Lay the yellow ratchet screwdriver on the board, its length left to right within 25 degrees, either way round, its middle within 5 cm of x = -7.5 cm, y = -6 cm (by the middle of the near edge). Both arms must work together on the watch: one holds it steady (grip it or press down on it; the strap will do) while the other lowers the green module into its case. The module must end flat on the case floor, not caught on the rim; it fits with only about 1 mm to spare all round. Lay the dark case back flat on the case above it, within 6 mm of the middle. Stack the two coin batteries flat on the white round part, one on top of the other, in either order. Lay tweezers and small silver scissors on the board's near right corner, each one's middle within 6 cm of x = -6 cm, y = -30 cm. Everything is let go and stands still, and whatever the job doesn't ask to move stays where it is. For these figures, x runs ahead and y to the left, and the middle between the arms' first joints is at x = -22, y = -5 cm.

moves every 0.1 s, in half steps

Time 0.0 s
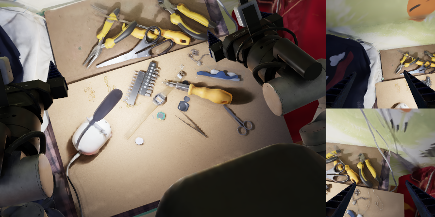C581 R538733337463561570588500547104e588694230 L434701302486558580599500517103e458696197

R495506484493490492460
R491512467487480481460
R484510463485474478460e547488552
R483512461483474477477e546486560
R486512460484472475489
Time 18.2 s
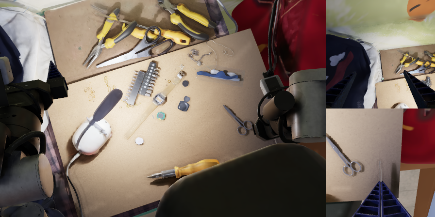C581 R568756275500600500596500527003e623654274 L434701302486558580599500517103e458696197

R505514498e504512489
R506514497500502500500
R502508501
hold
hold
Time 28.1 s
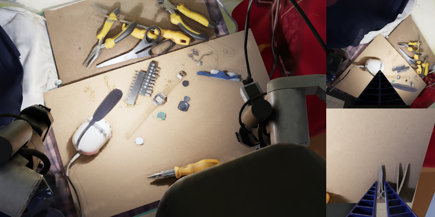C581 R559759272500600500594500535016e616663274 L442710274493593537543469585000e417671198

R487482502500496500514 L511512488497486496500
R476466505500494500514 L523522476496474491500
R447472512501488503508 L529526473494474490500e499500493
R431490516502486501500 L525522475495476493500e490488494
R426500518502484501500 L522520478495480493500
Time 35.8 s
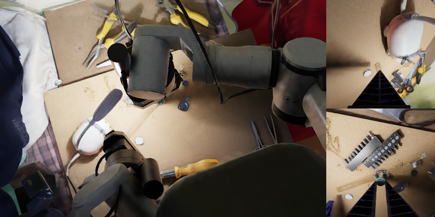C581 R499754294500600500587500549019e558668286 L479752271486590542441458569000e436688199

R499498506 L508510509504496500500
R500498504 L507510508
R498496503e500488509 L507508508502498501500
R499496502e500488509 L507506508503496502500
R502498505 L508506507
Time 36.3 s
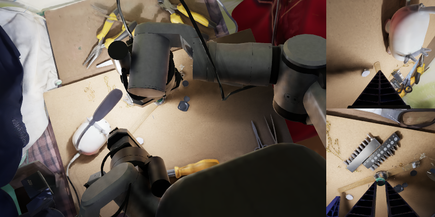C581 R499753295500600500588500548019e558667287 L480755273483588544440456566000e439689199

L506506506
L503504504
hold
hold
hold
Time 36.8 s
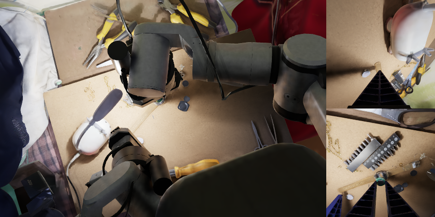C581 R499753295500600500588500548019e558667287 L481755274483588544439456566000e440690200

hold
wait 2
R502504501 L499504502
R502510501 L500508504
R503510499 L498510503
R502512497 L498506503
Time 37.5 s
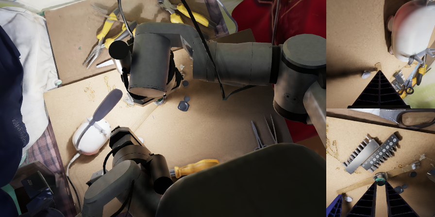C581 R499754295500600500588500547019e558667287 L481757274483588544439456566000e440690200

R500512496 L499506502
R500510496 L500506500
R499506497 L500504500
R499504497 L500504500
L500506500
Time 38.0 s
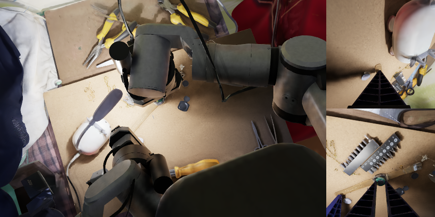C581 R499756295500600500588500547019e557668287 L481758275483588544439456566000e441690200

L500506500
R500500500 L500500500
hold
hold
hold
L500502500
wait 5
R499500497
R500500496
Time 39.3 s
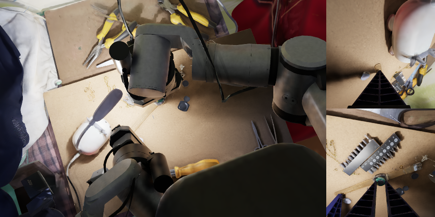C581 R499756295500600500588500548019e557668287 L481758275483588544439456566000e441690200

hold
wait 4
R500504500
R502506501
R500506500
R500504500
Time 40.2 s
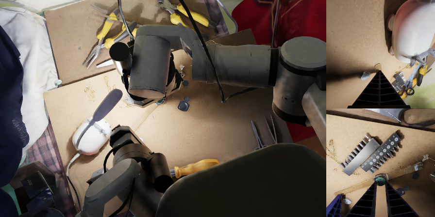C581 R499756295500600500588500547019e557668287 L481758275483588544439456566000e441690200

R500504500
R500504500
R501504498
R499504497
R498504499
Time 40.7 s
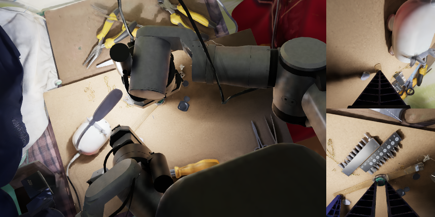C581 R499757295500600500588500548019e557668286 L481758275483588544439456566000e441690200

R498504499
R500500500
hold
R500498500
hold
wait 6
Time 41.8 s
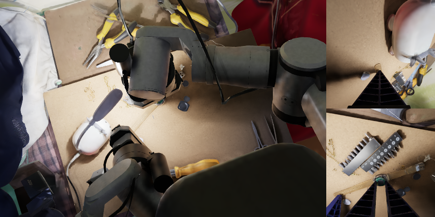C581 R499757295500600500588500548019e557668286 L481758275483588544439456566000e441690200

R500500500500500500514
R500500500500500500508
hold
hold
hold
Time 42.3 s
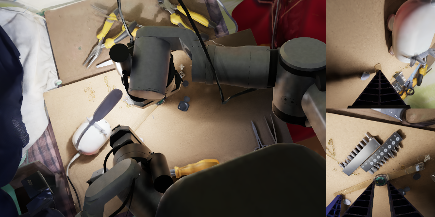C581 R499757295500600500588500548028e557668286 L481758275483588544439456566000e441690200

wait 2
R504490500500506500506
R508480498500510500506
R514484496500524500500 L501480487
R516494493499534502500 L500460475
R519500495500532500500 L488452464496508495500
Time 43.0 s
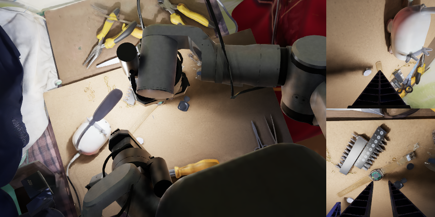C581 R502754294500600500596500530033e562669287 L481753271484589543440457567000e439689198

R516500495500528500500 L472454457490514494500
R512500495499524502500 L460454457489514496500
R514500496500524500500 L462454462490514494500e448462471
R514500496500524500500 L455454466490512494500e448458471
R514500496500524500500 L451454468490510494500
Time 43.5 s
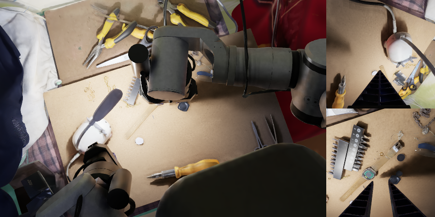C581 R506754293500600500600500509033e567670287 L472744261493594534447468578000e426680192

R510500499500516500500 L469468482495506497500
R508500498501516503500 L469470490497504498500
R511500497502520501500 L468468484495506497500
R511502497500518500500 L462464490496506500500
R506500497499514502500 L474472490497504498500
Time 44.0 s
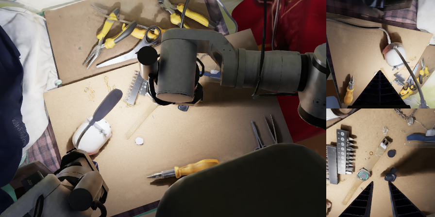C581 R509754292500600500600500492033e571672286 L464736255498596527451476583000e416669190

R506500501500510500500 L482480499
R508500498500514500500 L486484497498502499500
R510500499500520500500 L487486495
R511500497500518500500 L484486500500502500500e492486491
R508500498502516501500 L490488497
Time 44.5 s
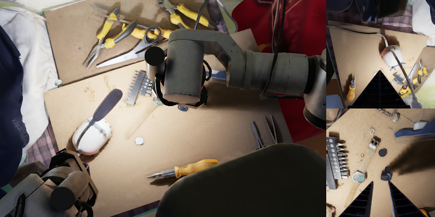C581 R511754291500600500598500478033e574673285 L460732254499597525452478585000e412664188

R505500498500510500500 L492490498
R507500499500512500500 L496496500
R510500499499518502500
R513502498500520500500
R510500499500518500500
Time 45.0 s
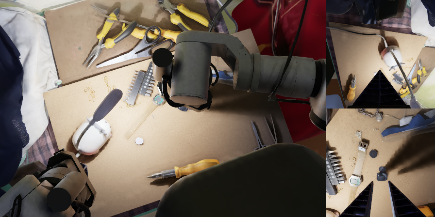C581 R514754291500600500593500463033e577674283 L459731253499597525452478585000e412663187

R504500497500508500500
hold
hold
hold
R500508500
R500514500
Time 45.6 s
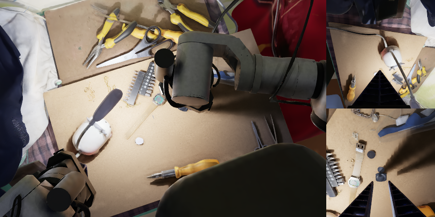C581 R514755291500600500592500461033e578675283 L459731254499597525452478585000e412663187

R501516498500502500500
R502514497
R502514497
R499514497
R499514497
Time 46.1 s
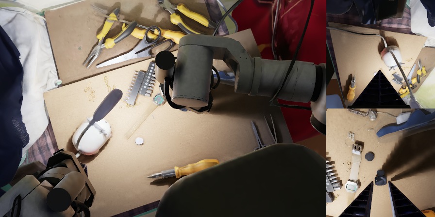C581 R514758291500600500591500460033e578676282 L459731254499597525452478585000e412663187

R499508497
hold
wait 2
R500502500500500500494
R500502500500500500494
R501502498500500500488
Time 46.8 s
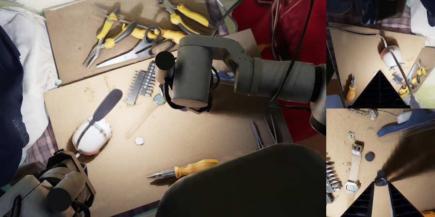C581 R514759291500600500591500460027e577676282 L459731254499597525452478585000e412663187

R501502498500500500488
R501502498500498500488
R501502498500500500488
R501502498500500500494
R501502498500500500494
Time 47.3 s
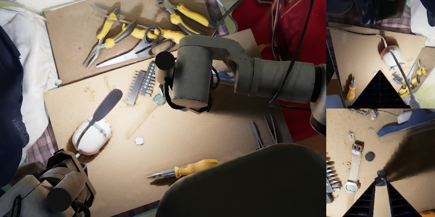C581 R514759291500600501592500460024e577676282 L459731254499597525452478585000e412663187

R490484501500502500494
R481464505500506500504
R456468512501512503500
R447486516501514503500
R455496514500512500500
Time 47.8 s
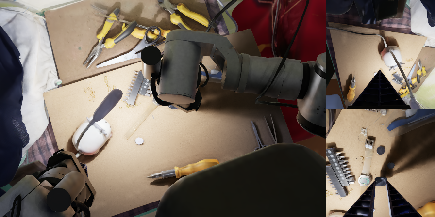C581 R507755292500600500588500453024e571675283 L459731254499597525452478585000e412663187

R466496515500512500500
R472496514502510501500
R477498512502508501500
R480502507
R484504507
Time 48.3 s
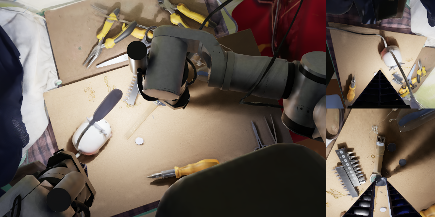C581 R501755294500600500585500447024e565675282 L459731254499597525452478585000e412663187

R487504507500504500500
R489506508
R487506507501504503500
R488504505
R492502502e493490508
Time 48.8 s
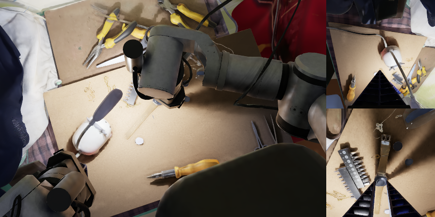C581 R499757294500600500584500445024e563675282 L459731254499597525452478585000e412663187

R496500503e495490509
R502498505
R502498505
R501498503
R501498503
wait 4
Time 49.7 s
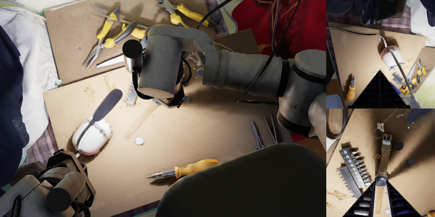C581 R499757295499600500584501445024e562674283 L459731254499597525452478585000e412663187

R500500500500500500514
R500500500500500500509
R500500500500500500505
hold
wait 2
R503490502500496500494
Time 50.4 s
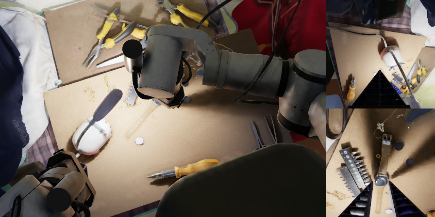C581 R499757295500600500584500445033e563673283 L459731254499597525452478585000e412663187

R509480505500490500494
R512484511500474500492
R515494513500464500495
R522500514501462498500
R523502515500462500500
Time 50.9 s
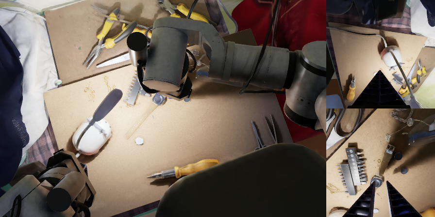C581 R503754297500600500594500467024e565671286 L459731254499597525452478585000e412663187

R522500514500462500500
R523500515500462500500
R522500514500462500500
R522502514502462501500
R520502514502462501500
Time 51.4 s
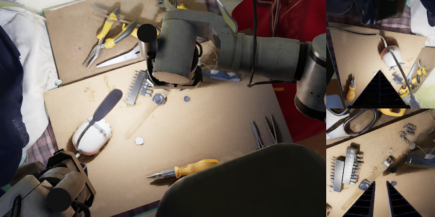C581 R509754301500600500600500505024e568668289 L459731254499597525452478585000e412663187

R520500514500462500500
R511500509500478500500
R511500509500482500500
R514502508500476500500
R513500510500478500500
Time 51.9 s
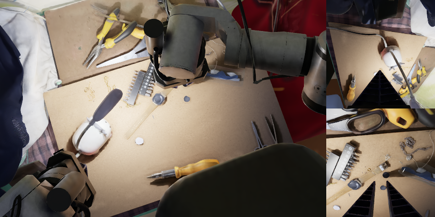C581 R513754303500600500596500527024e571666290 L459731254499597525452478585000e412663187

R507500504500486500500
R506500506502486501500
R508500507502482501500
R509500508500480500500e506504497
R506500506500484500500e504506497
